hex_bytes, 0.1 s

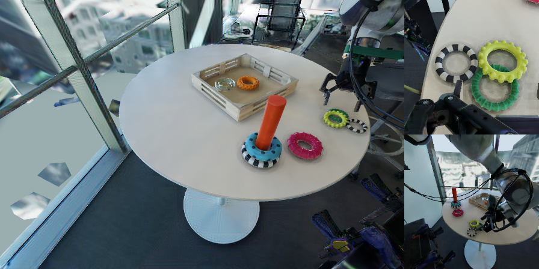R 458 428 513, -28 73 -63, -91 1 42, 88. Camera 453, -1 73 68, 100 2 0

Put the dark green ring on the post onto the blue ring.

7F97FE820800800800000
